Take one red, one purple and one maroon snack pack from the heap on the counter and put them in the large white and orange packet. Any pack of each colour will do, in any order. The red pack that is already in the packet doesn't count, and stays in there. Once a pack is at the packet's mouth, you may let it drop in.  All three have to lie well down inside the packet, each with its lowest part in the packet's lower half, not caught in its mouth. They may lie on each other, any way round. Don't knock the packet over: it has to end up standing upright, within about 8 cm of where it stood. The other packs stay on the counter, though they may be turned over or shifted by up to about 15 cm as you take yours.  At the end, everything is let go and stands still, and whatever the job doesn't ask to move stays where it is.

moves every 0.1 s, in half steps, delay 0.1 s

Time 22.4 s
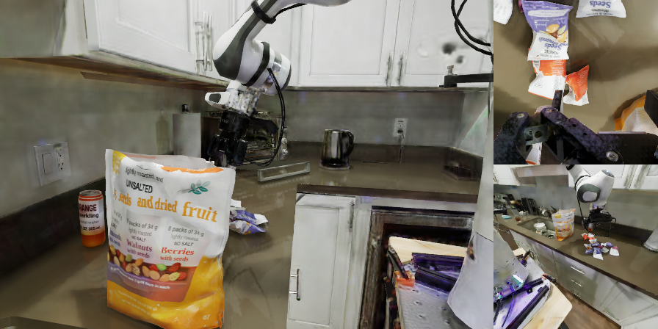C513 R483552434473595484552500415083e573429374

R455584569520512473500
R458576563516508480500
R458566557512504485500
R462554552510502491500
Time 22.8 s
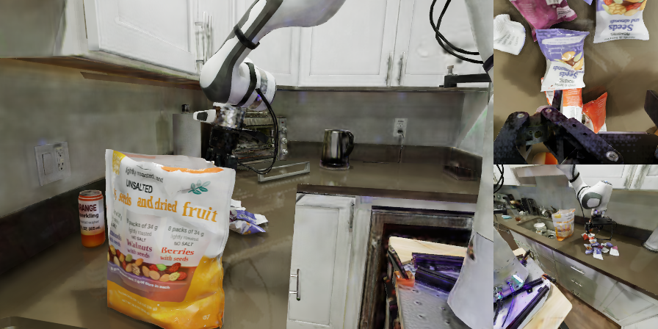C513 R481562440483598490548499412083e565435378

R466546547509500493500
R468538540507500494500
R471530532506500496500
R473526528506500496500
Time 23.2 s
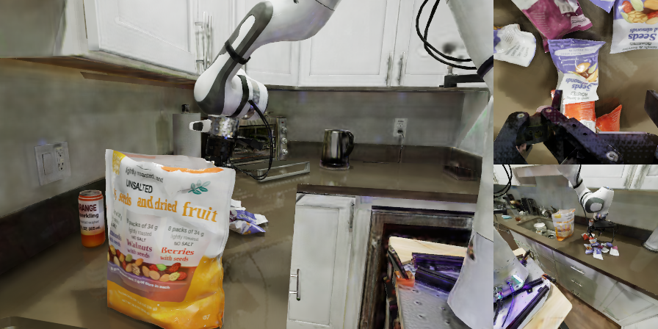C513 R479567444485598491547499412083e560439381

R474524525506498496500
R476524525506498496500
R476526523504498495500
R479522522504498495500
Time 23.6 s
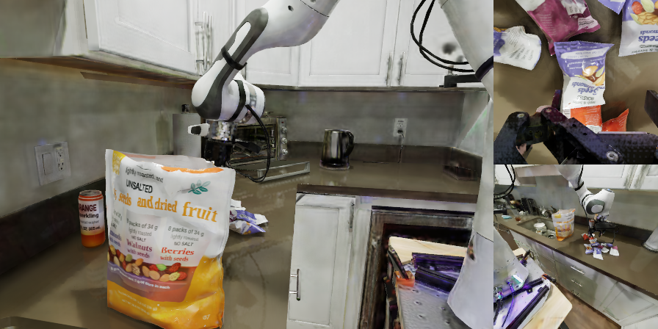C513 R478570446486599491547499412083e558441382

R480518518504498495500
R481512517504498495500
R484508513
R484506513
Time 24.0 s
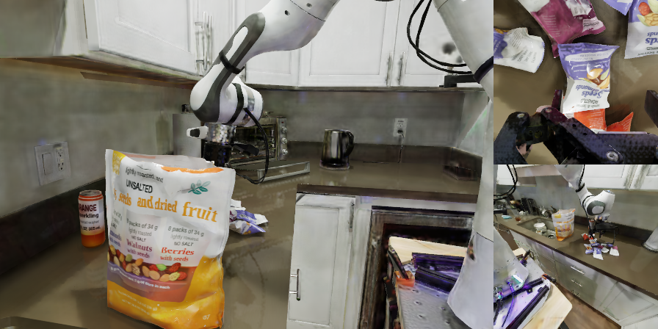C513 R477571447486599491547498412083e557442383

R485508512
R486508510
R490508505
R493506502
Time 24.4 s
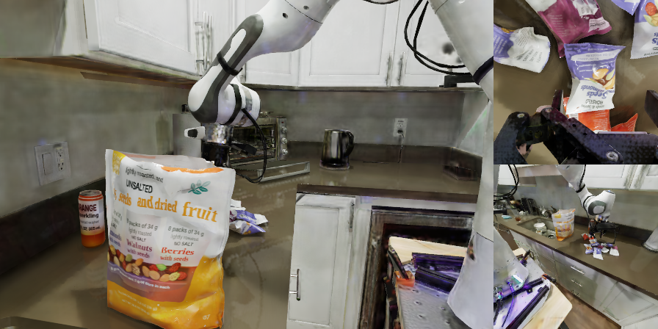C513 R476572448488599492548499412083e556443384

hold
hold
R503496499
R503496499
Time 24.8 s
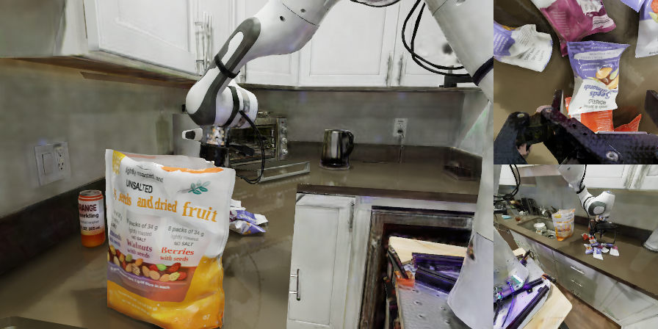C513 R475573449488599493548499412083e555444384

R503496499
R503496497
R501496496
R501496496
R501496496
R503496499
R503496499
R503496499
R503498497
R503498497
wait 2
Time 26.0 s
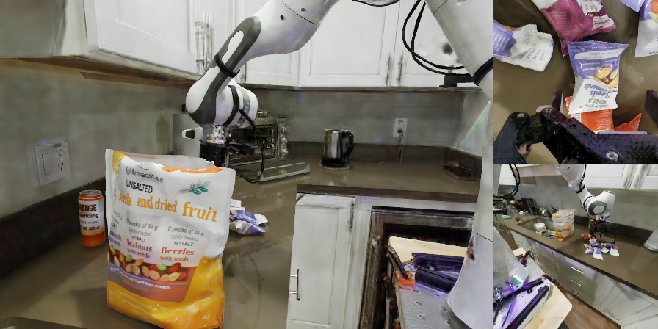C513 R475572449488599493548499412083e555444384

hold
R500530496
R496554494
R489572494
R484564498
R480564501
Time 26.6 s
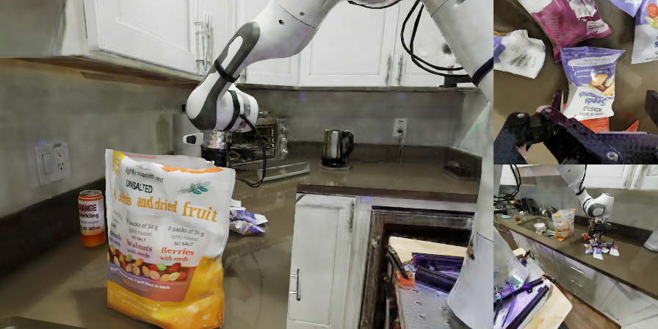C513 R477577447490599492548497412083e554446384

R477556504502502505500
R475550506502502507500
R473546505502502507500
R472542507502502507500
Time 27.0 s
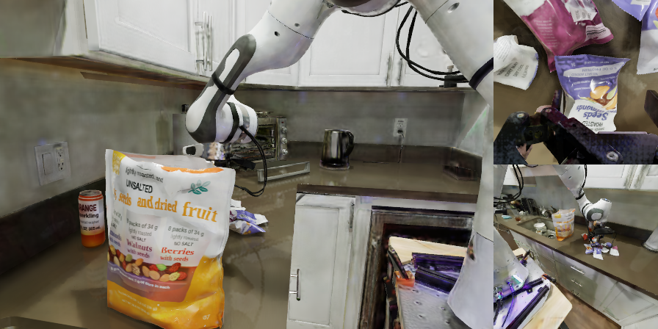C513 R477583446491599492548498412083e551449386

R472538507502502507500
R471536509499502508500
R471534509499502508500
R471536509499502508500
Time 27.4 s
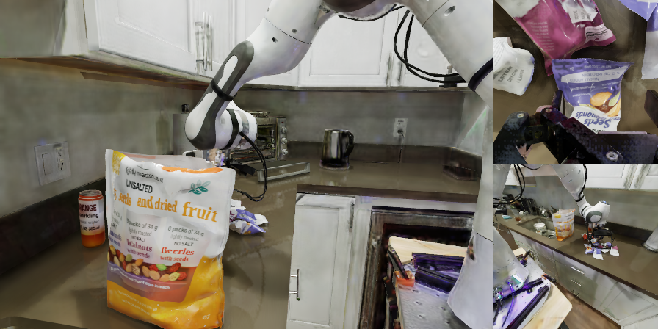C513 R477587446491599493548498412083e550450386

R473532509500500506500
R473528509500500506500
R475524510500500506500
R476520508500500506500
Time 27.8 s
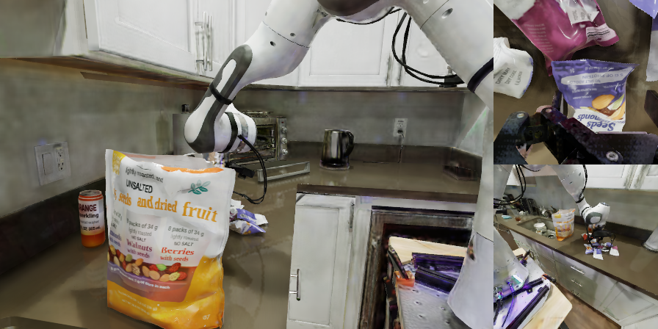C513 R476588446491599493548498412083e549451387

R476520508500500506500
R476518508499500508500
R478518509500500506500
R486512508
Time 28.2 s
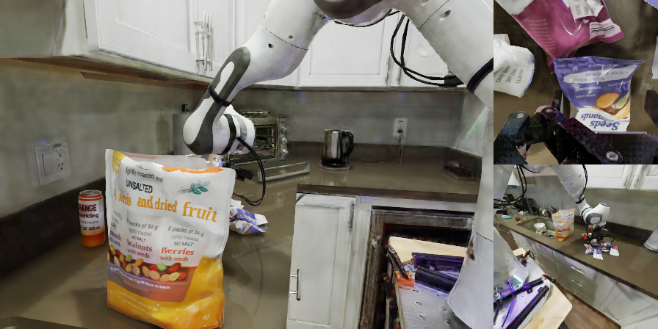C513 R475590446490599493547499412083e549453387

R493506508
R496500505
R499496502
R501494498
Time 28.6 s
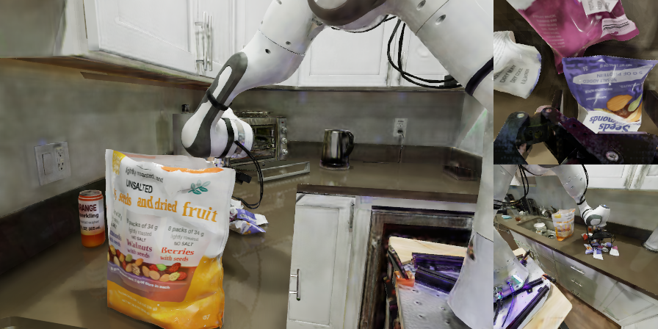C513 R473592447488599493547499412083e548455388

R501496496
R502496494
R504496495
R503496497
R503496497
R503496497
R503496497
R503496497
R503496497
R505498498
R505498498
R505498498
R506500496
R505500498
R505500498
hold
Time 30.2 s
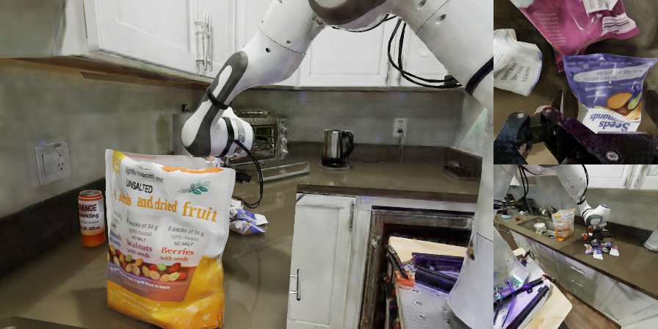C513 R473591447488599493547499412083e548454388

hold
hold
hold
hold
R500500500500500500460
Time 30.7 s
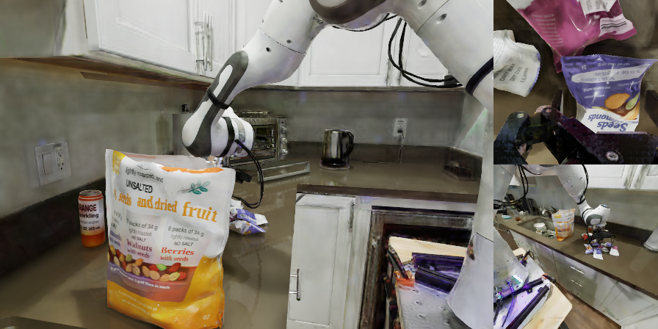C513 R473591447488599493547499412083e548454388

R500500500500500500460
R500500500500500500460
R500500500500500500460
R500500500500500500460
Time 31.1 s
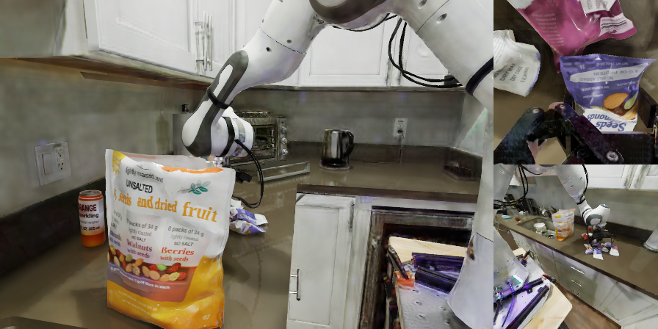C513 R473591447488599493547499412065e548454388

R500500500500500500460
R500500500500500500460
hold
R500470500
R500440500
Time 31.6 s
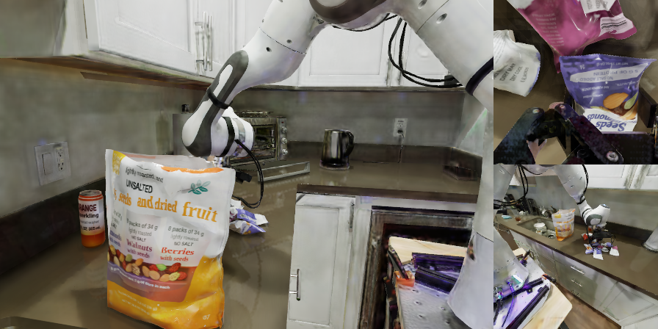C513 R473591447488599493547499412065e548453388

R499398491493494508490
R499366478483490517490
R503350458473484526490
R504346442469480531490
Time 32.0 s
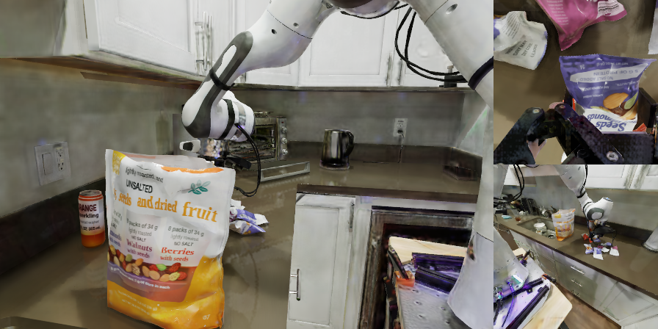C513 R471575445482597486551497414065e555446386

R504356420468478535490
R501368404468478535490
R500378391468478535490
R499384387468478535490
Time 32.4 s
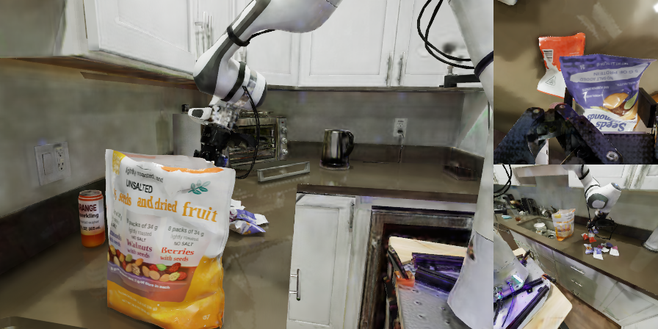C513 R471556434469590469559493420065e565437384

R499386387468478535490
R500386389468478535490
R500386391467478537490
R499386393469480538490
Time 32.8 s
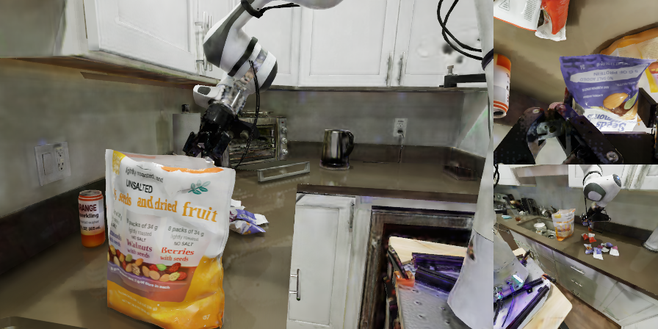C513 R469538416459576449570491429065e573430379

R499388393470480536490
R500390391470480536490
R498396389470480536490
R497400386468480535490
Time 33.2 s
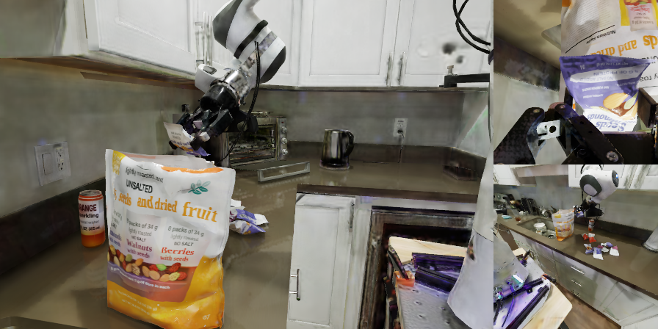C513 R468521398453557433579493439064e579426374

R498422395474484531490
R498440406478488524490
R499454416482490521490
R499472423489494513490
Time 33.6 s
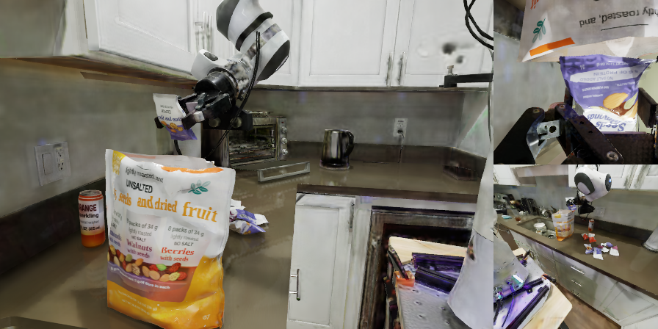C513 R467509381452539421585497447064e582424370

R497486428495498507490
R499494451
R498506459
R495514468
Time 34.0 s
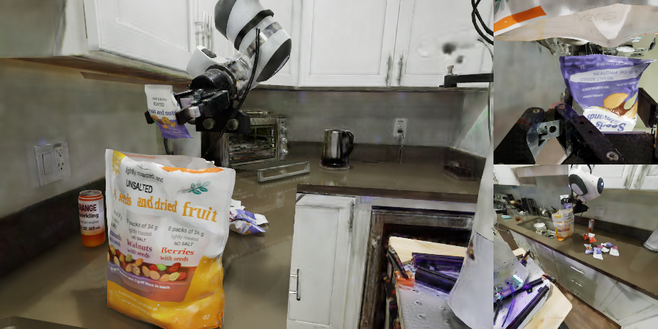C513 R467507370454533418587498450064e583423367

R493520472
R494518483
R493520491
R492520497
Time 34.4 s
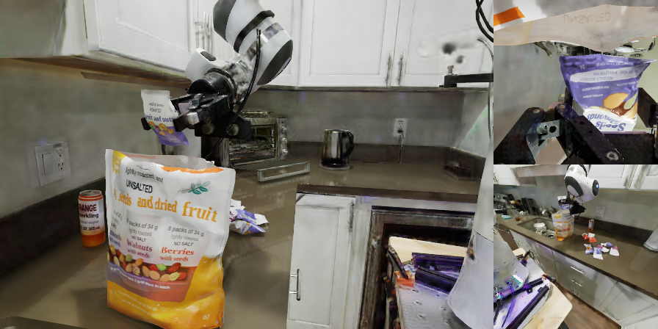C513 R467509365454533418587498450064e584423365

R491520501
R491520501
R489522502
R487522501
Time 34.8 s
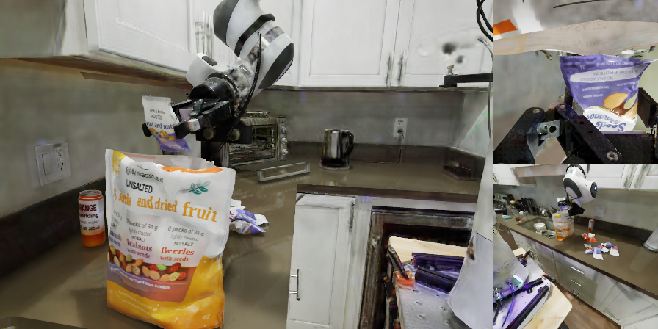C513 R468512364453533418586498450064e584423365

R487524501
R486520503
R485516505
R483510506
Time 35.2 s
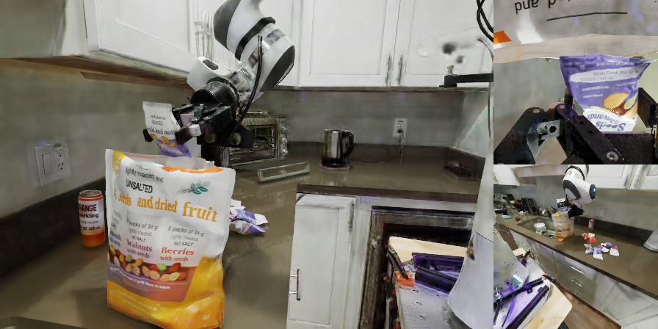C513 R468514363453534418586499450064e584423365

R482508508
R485506507
R487502506
R489500507
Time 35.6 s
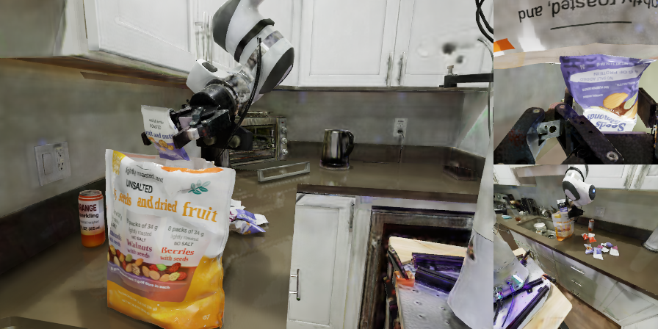C513 R467515363452534419586499449064e583423365

R492498505
R496498505
R499498504
hold
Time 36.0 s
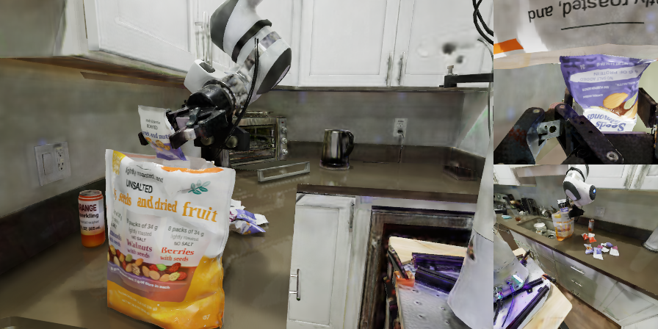C513 R466515364452534419586499449064e582423366

hold
hold
hold
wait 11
R503500499500498500524
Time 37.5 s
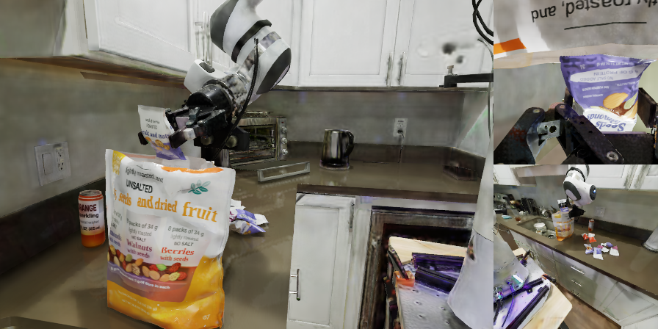C513 R466515364452534419586499448064e582423366

R503500499500498500524
R503500499500498500524
R502500501500500500517
R502502501500500500507
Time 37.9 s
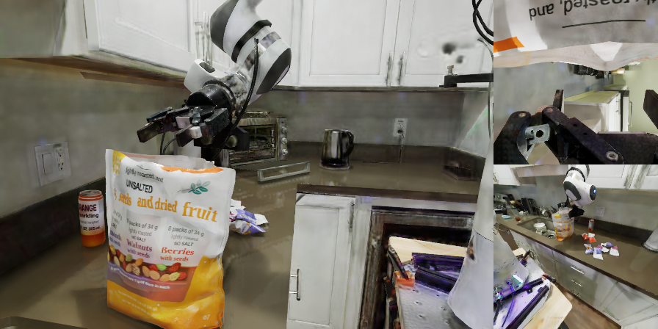C513 R466515364452534419586499449089e582423366

hold
hold
hold
hold
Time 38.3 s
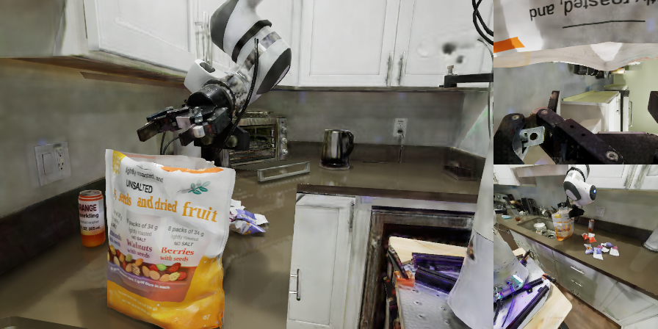C513 R466515364452534419586499449088e582423366

hold
hold
R514502526503500497500
R527502555507502494500
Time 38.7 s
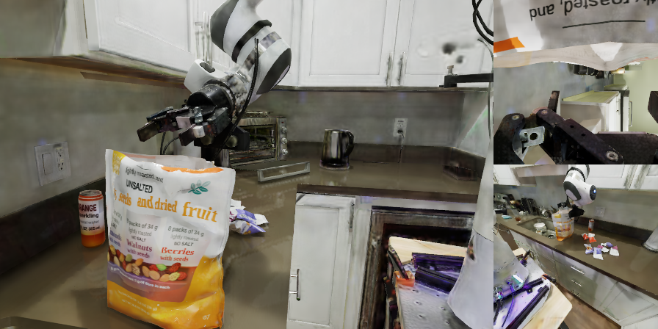C513 R466515364452534419586499449088e582423367

R537500580509504493500
R529494571507506494500
R527492572510508491500
R524494573514510486500
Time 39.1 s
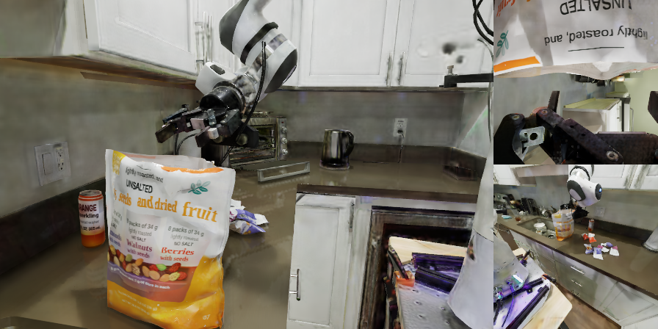C513 R471517374452538421585499448088e583423368

R528496581518510481500
R518494566516510485500
R514500571519512483500
R512508577520514482500
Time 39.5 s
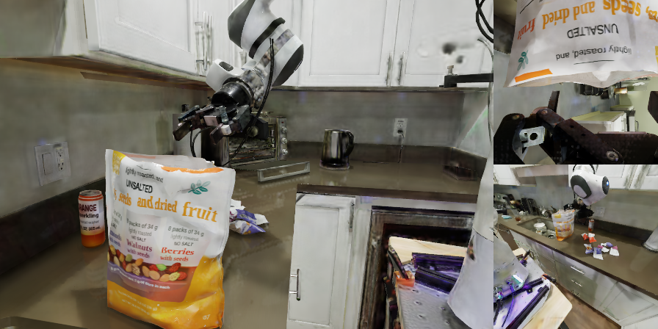C513 R476517385452547425584498445088e585423368

R512516588522516480500
R507510573517514483500
R503518573517514483500
R497526578520514482500
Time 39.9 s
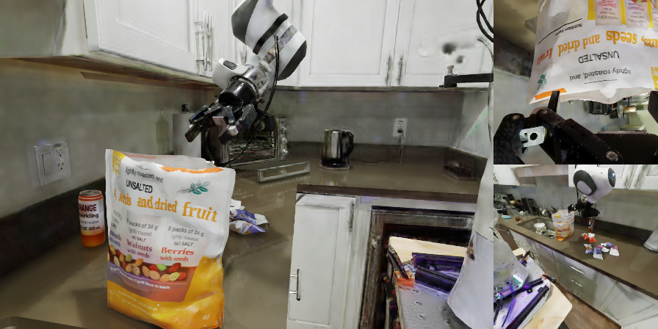C513 R480520395453557433581496441088e586423368

R491536588522516480500
R488530572516512485500
R479542569516512485500
R469554572517514483500
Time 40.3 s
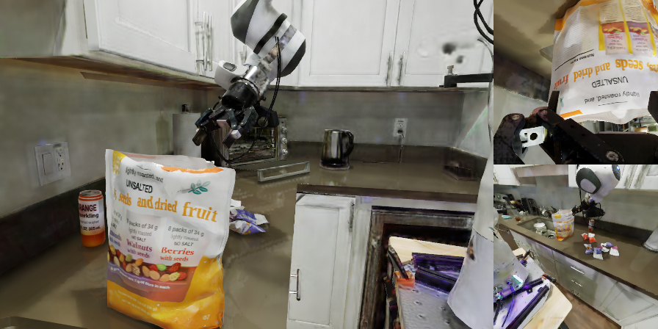C513 R481525407455568442577496436088e585424370

R463564576520516482500
R463552559516512485500
R458556555516512485500
R455560558519514483500
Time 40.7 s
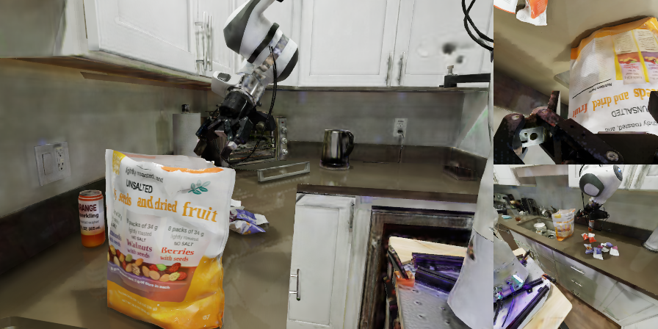C513 R479533415458575449574496432088e581425374

R451568565522516480500
R457556552516512485500
R457558552516512485500
R457564559519514483500
